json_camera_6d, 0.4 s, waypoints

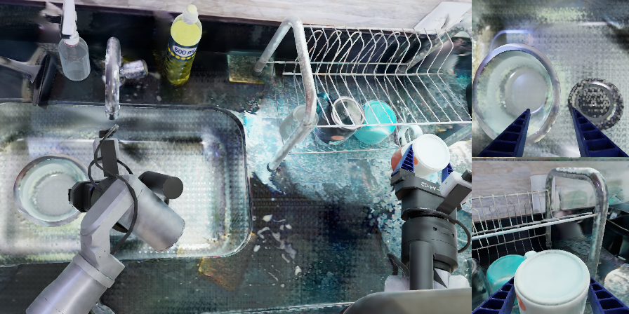R 372 -4 892, 23 -84 49, 94 33 12, 73. L -294 66 937, -54 -11 83, 84 -4 54, 51. Camera 1031, 23 -32 -92
{"right": {"position": [0.372, -0.004, 0.892], "rotation": [0.262, -0.435, -0.861, 0.937, 0.330, 0.118], "gripper": 0.073}, "left": {"position": [-0.294, 0.066, 0.937], "rotation": [0.026, -0.993, -0.115, 0.840, -0.041, 0.541], "gripper": 0.051}}

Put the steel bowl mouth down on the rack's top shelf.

{"right": {"position": [0.392, -0.046, 0.912], "rotation": [0.253, -0.413, -0.875, 0.920, 0.382, 0.086], "gripper": 0.062}, "left": {"position": [-0.304, 0.085, 0.937], "rotation": [0.301, -0.944, 0.137, 0.854, 0.331, 0.402], "gripper": 0.050}}
